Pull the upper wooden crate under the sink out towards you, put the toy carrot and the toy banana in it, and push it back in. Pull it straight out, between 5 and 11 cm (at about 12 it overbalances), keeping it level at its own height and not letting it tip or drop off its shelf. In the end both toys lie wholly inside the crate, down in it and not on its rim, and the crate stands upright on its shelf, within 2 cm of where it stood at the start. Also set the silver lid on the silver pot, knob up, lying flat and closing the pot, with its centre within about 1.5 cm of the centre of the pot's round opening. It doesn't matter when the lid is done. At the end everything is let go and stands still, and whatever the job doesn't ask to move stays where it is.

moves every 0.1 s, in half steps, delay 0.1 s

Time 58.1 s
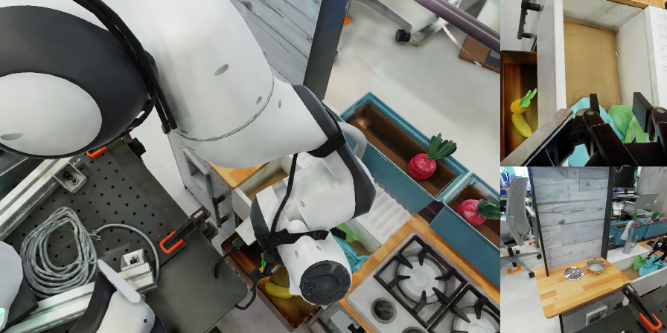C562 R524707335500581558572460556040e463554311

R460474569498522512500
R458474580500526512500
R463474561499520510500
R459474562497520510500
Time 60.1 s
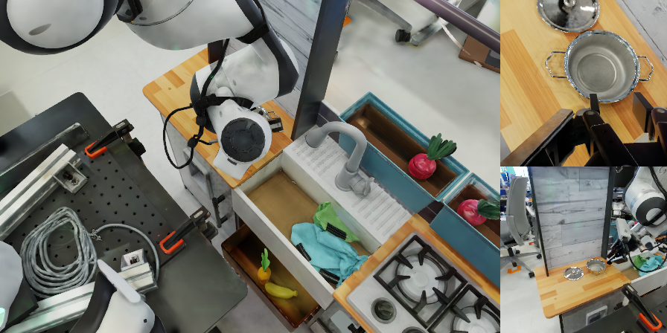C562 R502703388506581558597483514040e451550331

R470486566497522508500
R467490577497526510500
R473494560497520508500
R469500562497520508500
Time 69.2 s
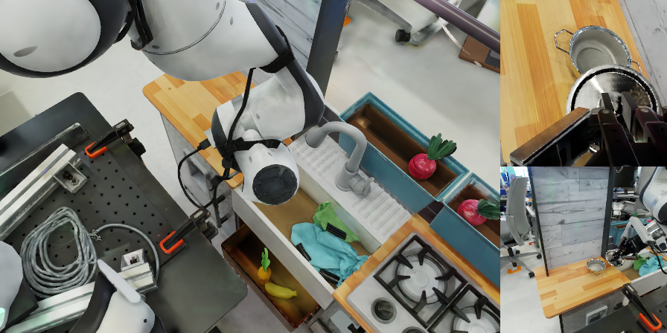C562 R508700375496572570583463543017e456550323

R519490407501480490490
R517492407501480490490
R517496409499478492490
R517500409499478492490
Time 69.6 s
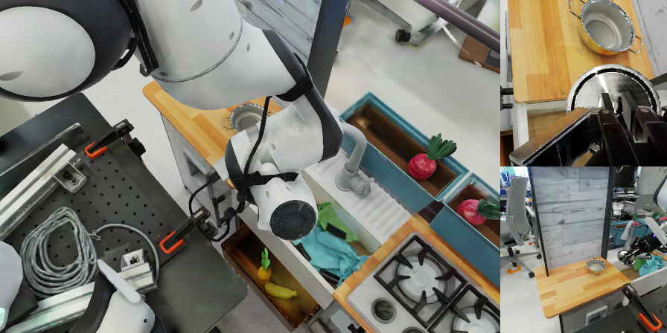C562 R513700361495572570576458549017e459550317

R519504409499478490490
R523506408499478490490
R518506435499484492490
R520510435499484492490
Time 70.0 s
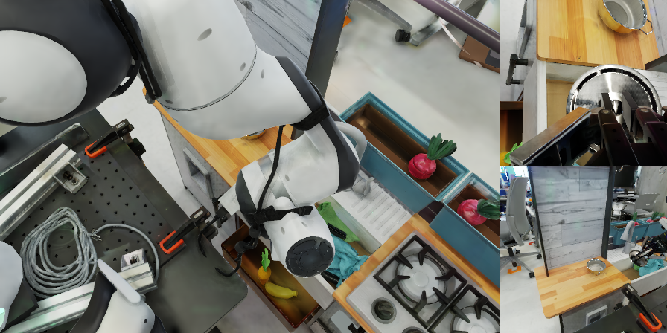C562 R516700347493572569569454555017e461551313

R520512431499482492490
R522514419499478490490
R520512431499482494490
R521514427499484492490
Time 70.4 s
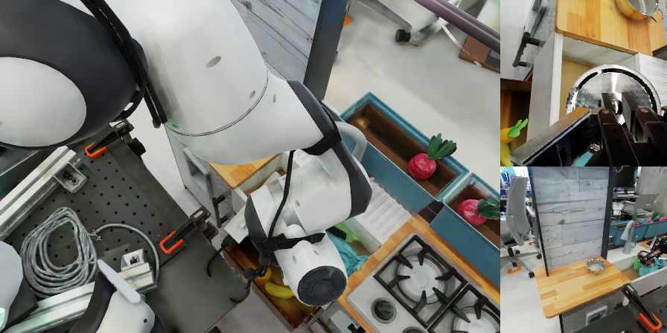C562 R518701337492573568563451560017e463553309

R521518423499482490490
R522520415499478488490
R518518433499482492490
R517522429499482492490
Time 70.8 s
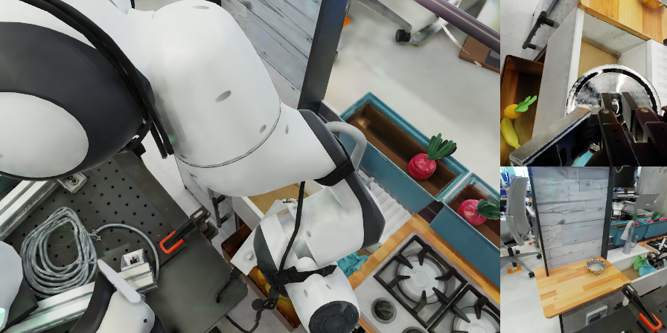C562 R521703325492573567555447565017e466555304

R515528426499480490490
R515530424499480490490
R512540420499480488490
R508550418498478486490
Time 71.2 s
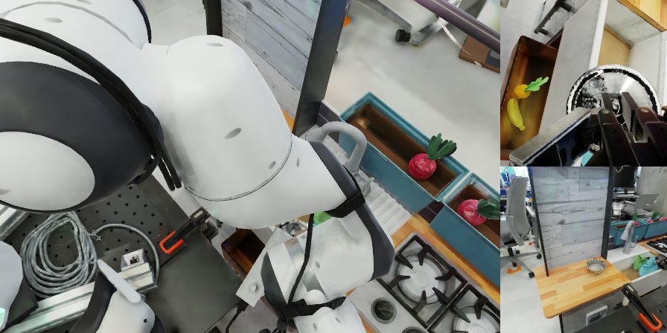C562 R522707315491574566547444569017e468560300

R507552427498480486490
R502562433498478486490
R500570437500478484490
R498576438500478484490
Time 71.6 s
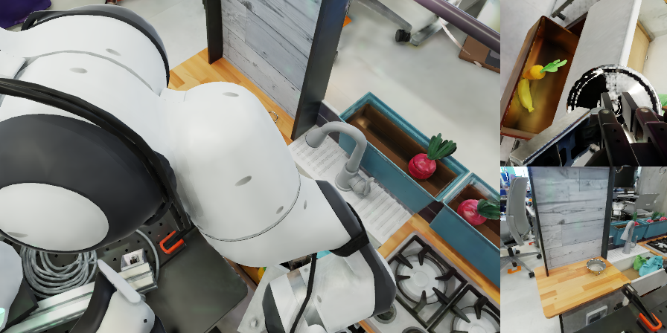C562 R522715305492575565535441573017e471567295

R497586446500478482490
R499590456500478480490
R500588470500482482490
R508566483500488486490
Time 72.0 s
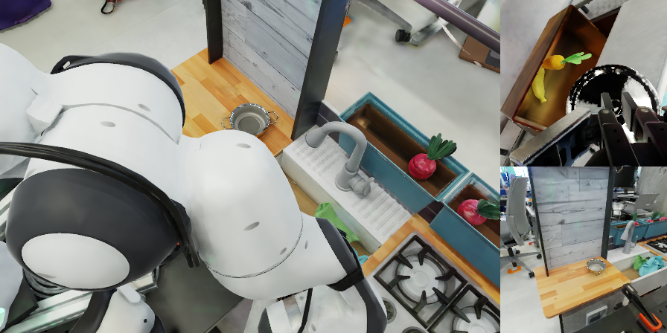C562 R519727297492576565522438575017e472575291

R513558492500492486490e504546467
R518552496498494486490
R518548496498496486490
R515544494498496486490
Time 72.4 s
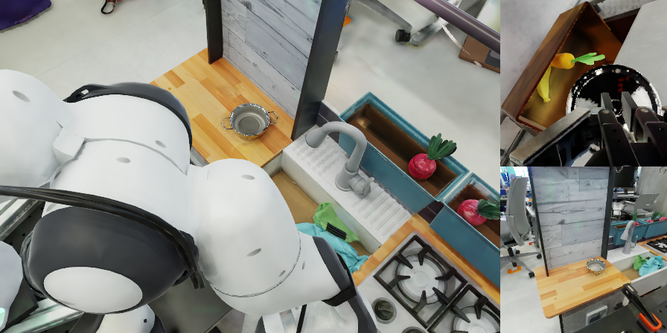C562 R518734297492576565515436576017e473582289

R515540494499498488490
R515534494497498488490
R518532496497498490490
R518528496497500490490
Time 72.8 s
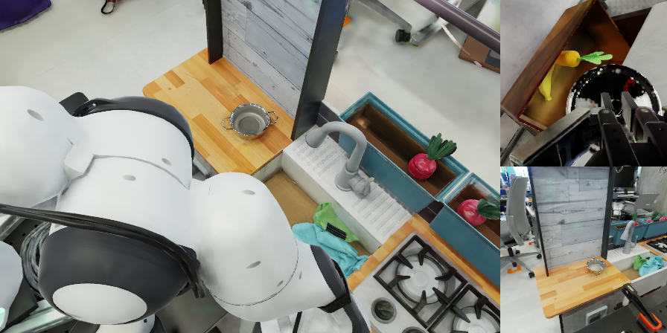C562 R517739296493576565510436576017e473585288

R518528496497500490490
R516526496497500492490
R515520494497502494490
R515516494497502494490
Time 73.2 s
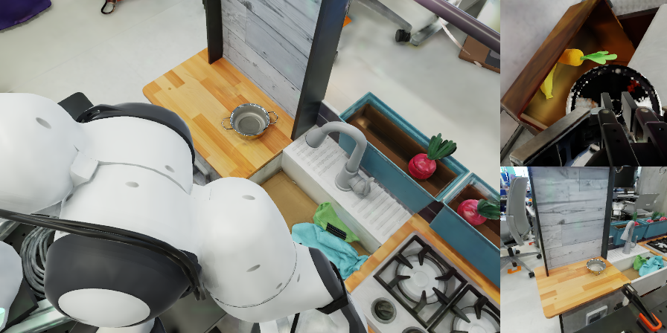C562 R517741297494576565508436576017e473587287

R517512494497502494490
R518508496498504496490
R518508496
R516508496
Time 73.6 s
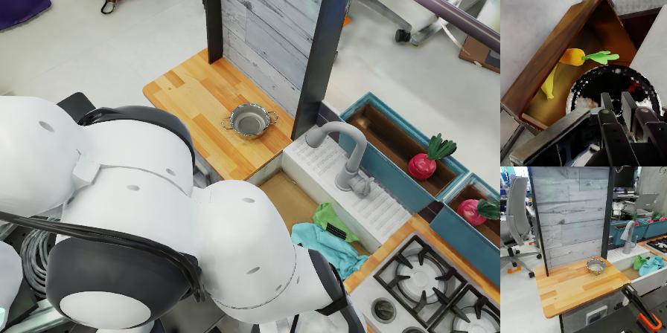C562 R518742296495576565507436576017e473588287

R514506496
R508504497
R502502498
hold
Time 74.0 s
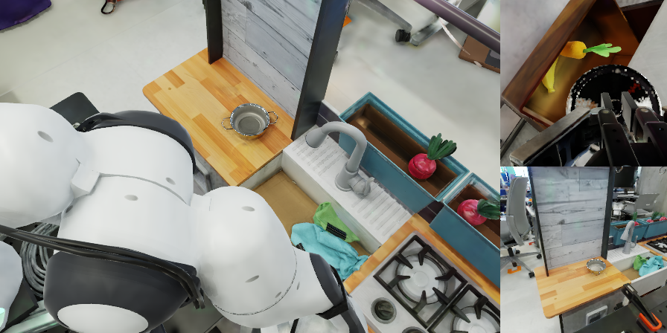C562 R520742296498576565508436576017e473589286

hold
R496500500
hold
hold
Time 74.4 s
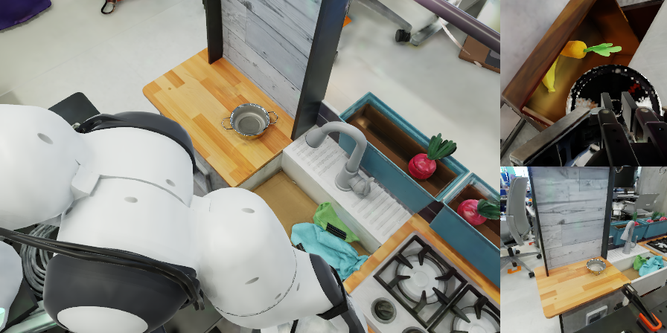C562 R520743296497576564507436576017e473589285

hold
hold
hold
R496526513503494492490
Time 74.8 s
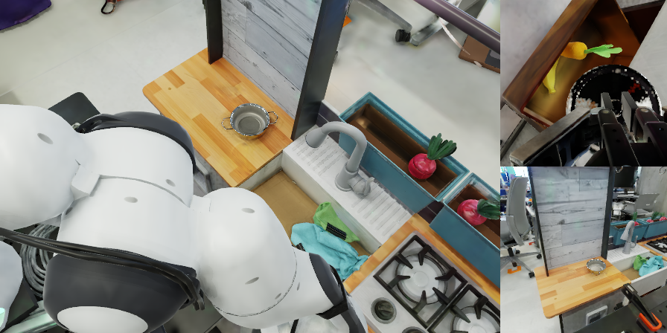C562 R519743296497577564508436577017e473590285

R493552527506488483490
R492566531507486479490
R490582533511486472490
R492588531514486468490
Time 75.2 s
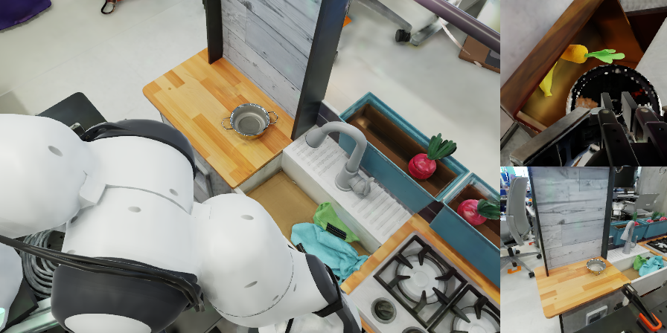C562 R517750300497575566498434575017e472595285

R497582527514486468490
R496580531515488462490
R495578539517488456490
R498558532514492464490
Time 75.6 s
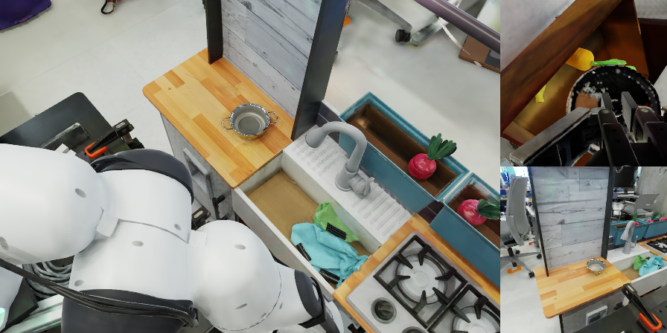C562 R514761306502570571482430569017e470606282

R493550537511494462490e480556470
R491540543511496458490e480546472
R490534550507500457490
R484530548501502458490
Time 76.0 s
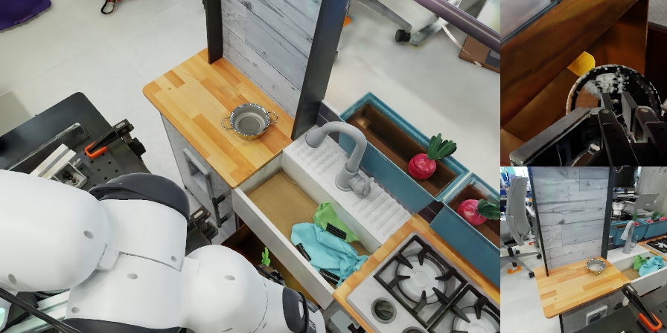C562 R511767313511564576467431564017e468613278

R479528541491504463490
R474524535486504468490
R469516524483504476490
R468510516481504480490
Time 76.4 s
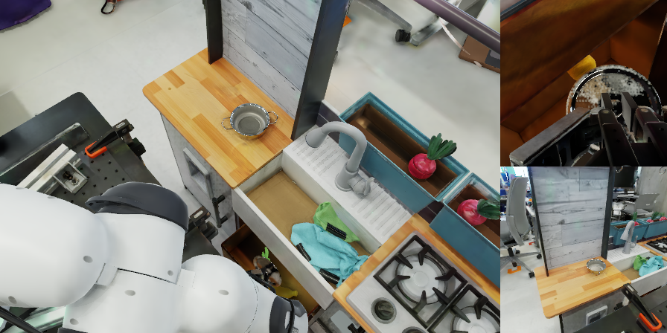C562 R509772319524565572458440568017e466616278

R475512507478500489490
R484514502473496493490
R490518499469494498490e509486553
R494520503468492500490e509490569
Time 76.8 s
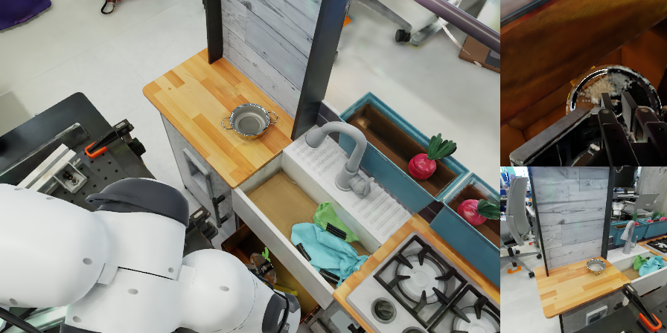C562 R507776320527571565457449574017e467616281

R501518508472490500490
R509518507473490497490
R515512504483494496490
R520508500493496493490
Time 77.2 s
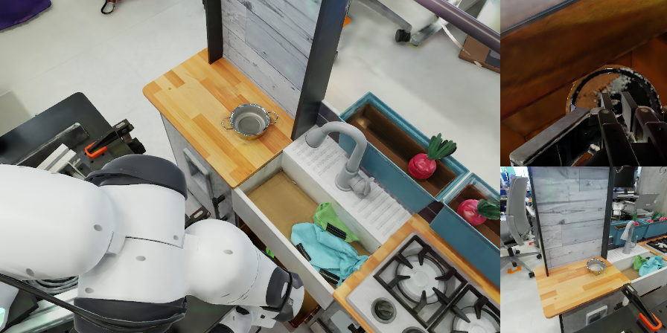C562 R509778323524578557454457578017e467616287

R520508498499498492490
R520510498501500492490
R519510504505500491490e492518519
R519510510507500491490e490520519
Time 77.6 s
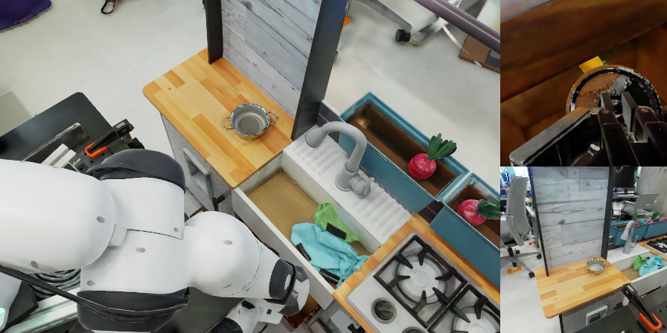C562 R513778323526577558453459578017e467617289

R501496490515496494490
R484484472524494497490
R465468464532492500490
R451456466538492501490
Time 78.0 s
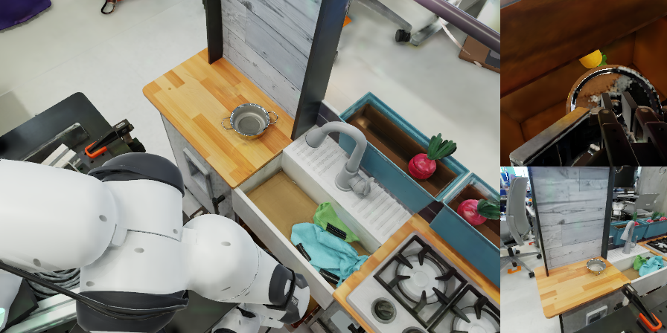C562 R514776322527571565450453573017e466618286

R435446466539494505490
R425438465535496510490
R438448475523496509490
R458456489515496506490
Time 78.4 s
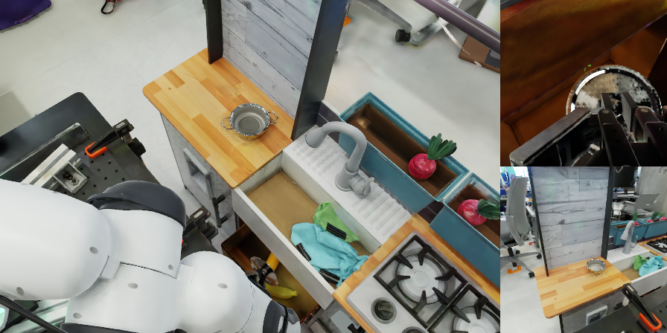C562 R506772316524560576451440563017e466617278

R476464501508496503490
R483470506504496501490
R485474506502496502490
R484476504
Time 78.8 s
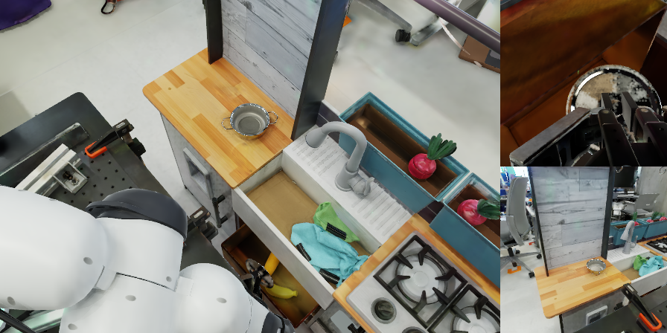C562 R505770316524558578451438561017e466616276

R484480502
R486486498
R490494497
R496500499
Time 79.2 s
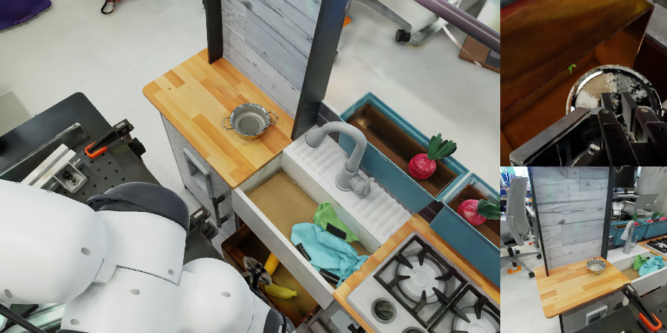C562 R503767316522558579451437560017e467613276

hold
R504504500
R506504499
R504504500
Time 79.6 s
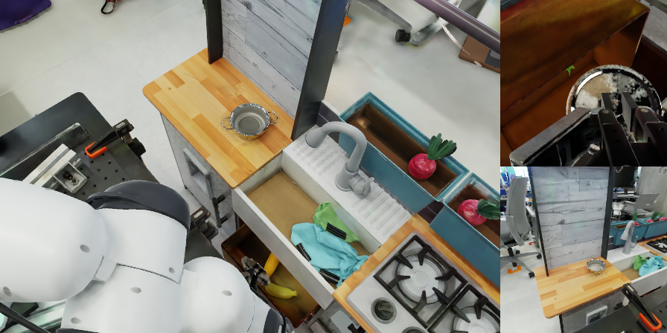C562 R502767316522558579451437560017e467613277

R504504500
R502504500
R502504500
R502504500
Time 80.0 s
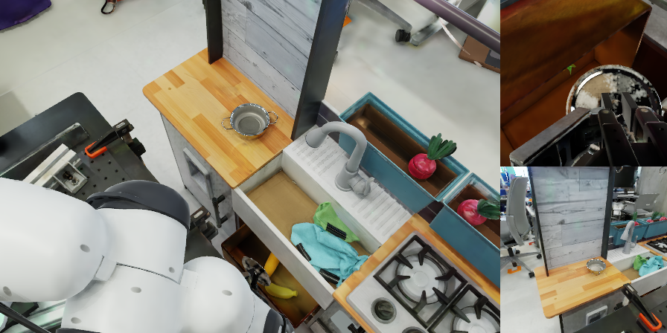C562 R503767316522558578451437560017e467613277

R502504500
R500504500
R502504500
R502504500
R502504500
R502504500
R502504500
R477514493497496506490
R452524486493494511490
R454546473484502514490
R466562466474510517490
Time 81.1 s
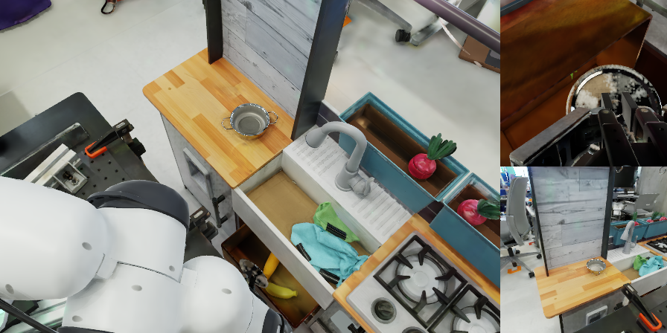C562 R499770314520560577451438561017e467614278

R495564472472516516490
R518560486473520511490
R531542502479514507490
R530526514482508504490
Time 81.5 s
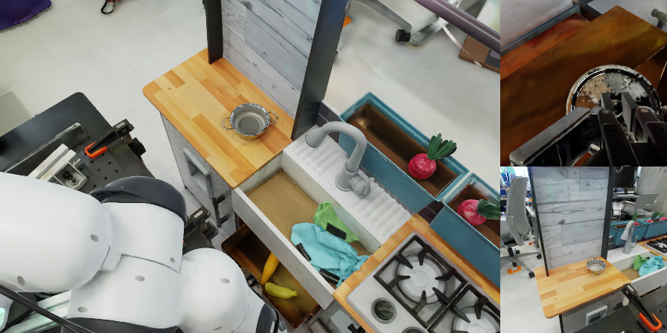C562 R499778311523570568458444572017e466616281

R528516517486502502490
R526510517486502502490
R528506517486500500490
R527506519484500500490
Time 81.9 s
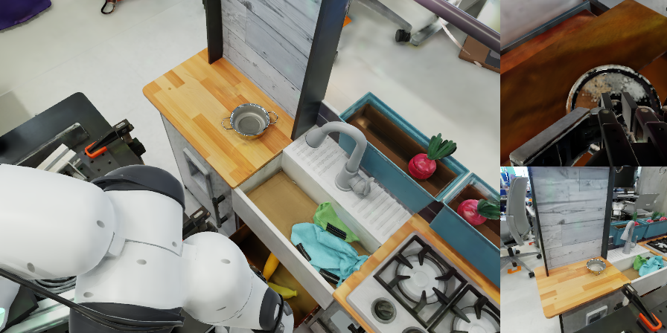C562 R503779314523573564457448574017e466617285

R533504526486500498490
R536502534485498494490
R541500537487496490490
R541500537486496486490
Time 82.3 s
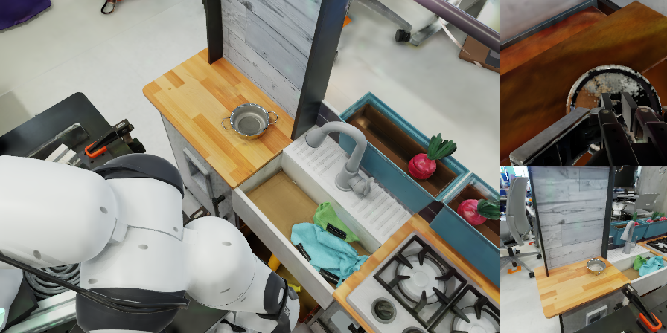C562 R507779318523576561454454576017e466617289

R543502535488496481490
R542502533487496479490
R540504529487496479490e493512525
R535506526488496481490e493512525
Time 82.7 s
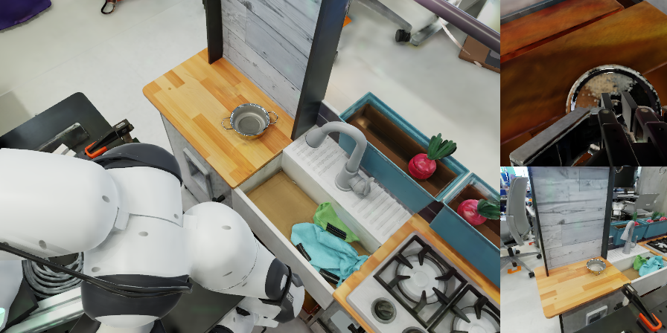C562 R512779323529576558447462576017e466618293

R529506523488496485490
R520508512491498491490
R517508508491498491490
R517506506491500491490
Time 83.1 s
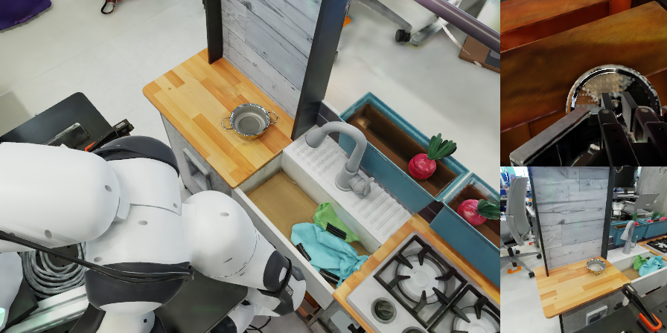C562 R515779327533575557443468576017e465619295

R519506506489500491490
R519504510489500491490e493506525
R520504512491500491490e494506529
R515504510491498495490
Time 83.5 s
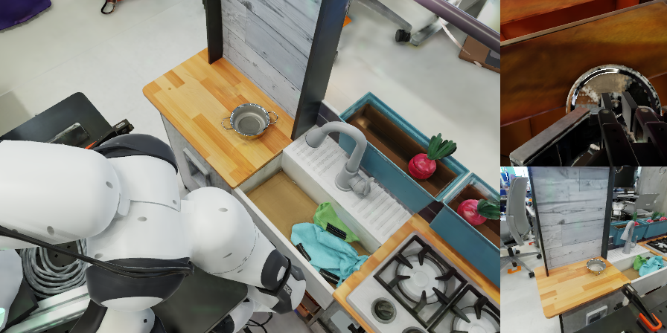C562 R518779328537575555441473576017e465619297

R509504507494498497490
R506504501
R504504498
R503504496
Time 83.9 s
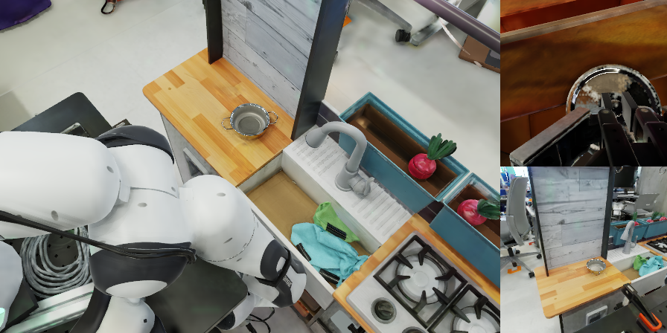C562 R518779329537575554440475576017e464619300

R503504496
R504504498
R502502498
R502502498
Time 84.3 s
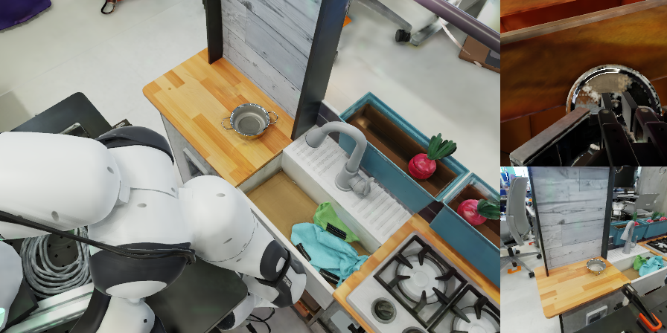C562 R519779329538576554440476576017e464620300

hold
hold
hold
R496500502
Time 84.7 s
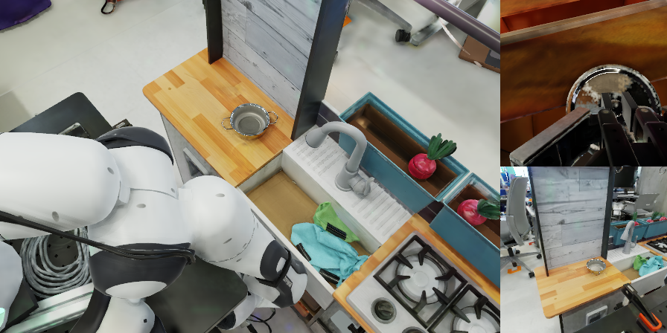C562 R519779328538576553440477576017e464620300

R496500502
hold
hold
hold
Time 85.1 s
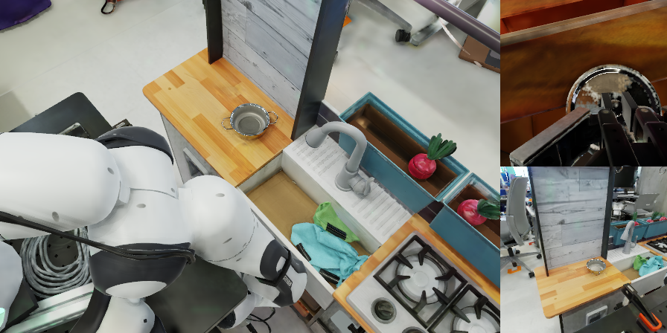C562 R519780328538576553440476577017e464620299

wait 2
R503498475507506507490
R506496453512510513490
R511490426516516518490
R515486407519518524490
R513484424519514520490
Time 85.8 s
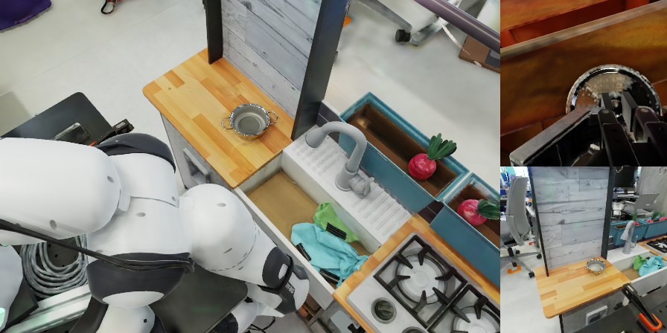C562 R520780320536577553448470580017e465620296

R511476426521516522490
R507470429521516526490
R504470439521514524490
R506458435520514528490
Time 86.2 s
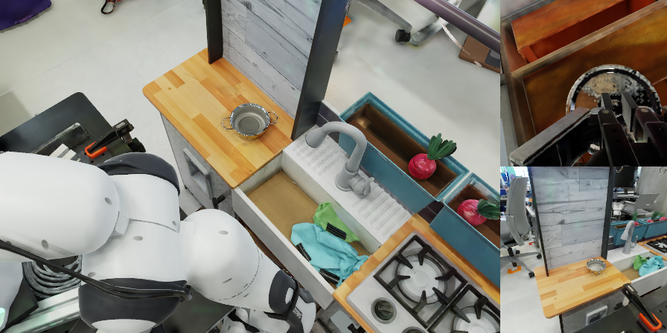C562 R522778308534576555458459581017e465619289

R506448433522516532490
R503450443520514530490
R501434447518518534490
R498418450517520540490
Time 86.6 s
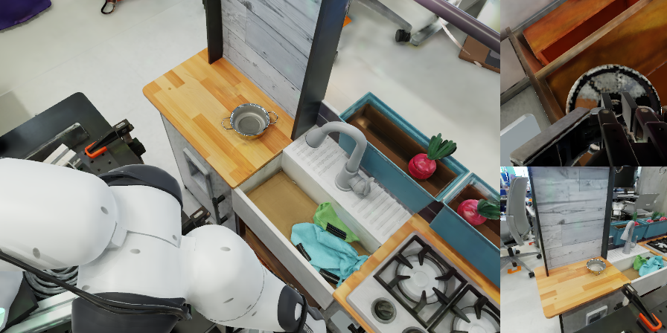C562 R526774298531576558471450581017e467616285

R495398458514524547490
R494382467512526551490
R487366477511528553490e535360506
R478358487509530555490e530352514
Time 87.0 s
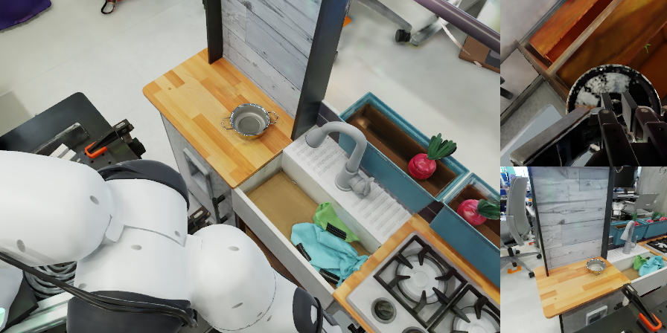C562 R530762291524578558493442581017e470606283

R469348492509530555490
R463344493507532556490
R455340498509532555490
R450336504509534555490
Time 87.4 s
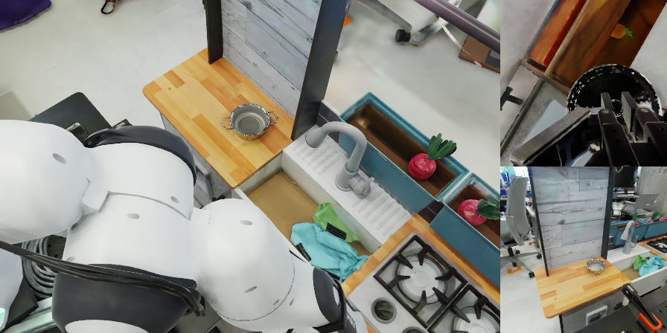C562 R532744289516581556519441579017e473589285

R450338520509536555490
R450342534509538553490
R453354558508540551490
R453364574508540551490
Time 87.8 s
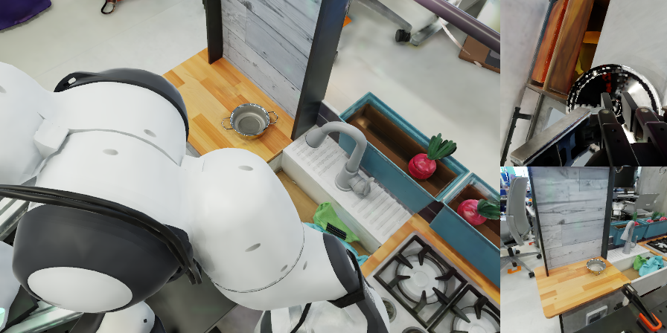C562 R532725293510582557546446571017e472573291

R450388587508538545490
R447410589507536541490
R445430579506532535490
R447444575506532532490
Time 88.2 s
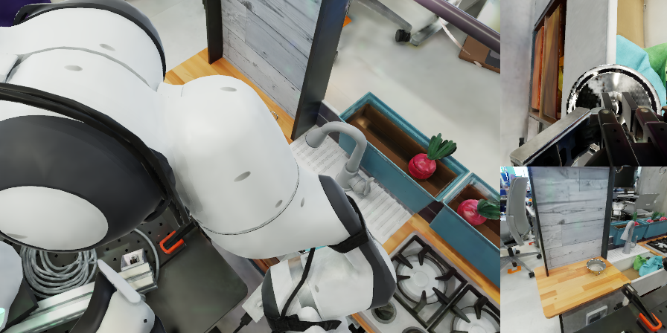C562 R530713307505581558565453559017e469562298

R453452576504532530490
R456458582503534528490
R463464561503528522490e478452517
R462466565500528520490
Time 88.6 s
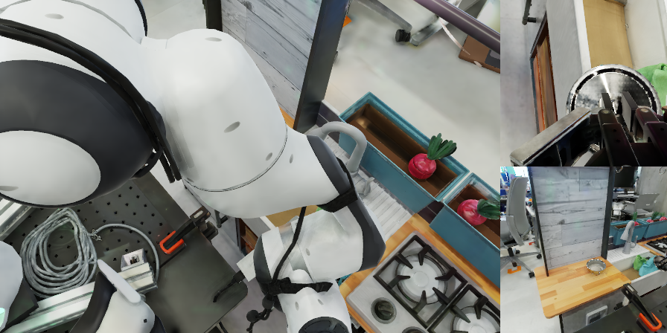C562 R527710319504581559577460549017e467557303

R460466567501530522490
R459464578503532522490
R463466561502526520490
R462468563500526520490
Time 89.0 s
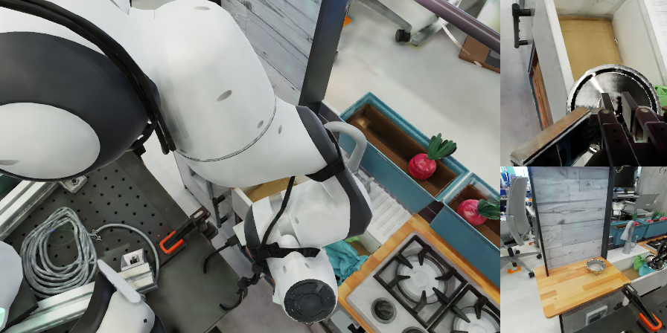C562 R524708331505580559585465539017e465554307

R460468567500528520490
R457466576501530522490
R461468559500524518490
R459468562500526518490
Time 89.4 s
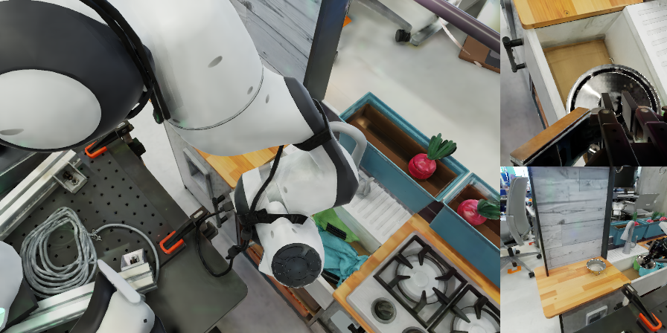C562 R521707342506581559591472530017e462552312

R458468564500528520490
R455466574503530522490
R461468555502524518490
R461468557500526518490
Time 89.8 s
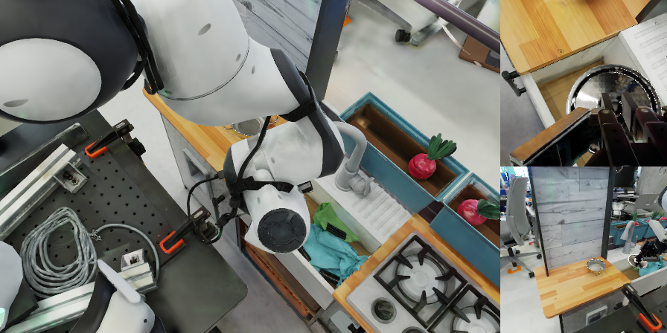C562 R517706353507581559596478519017e460550316

R459468562500528518490
R457466572500532520490
R462468553500524516490
R461468557500524518490
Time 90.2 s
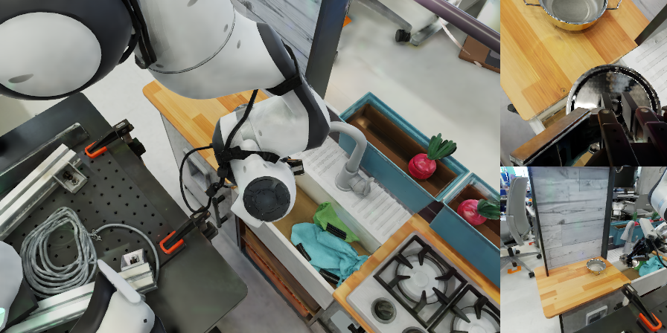C562 R513704364509581558598484508017e457549320

R461468559500528518490
R460468565502530520490
R466472551502524516490
R469476544502522514490
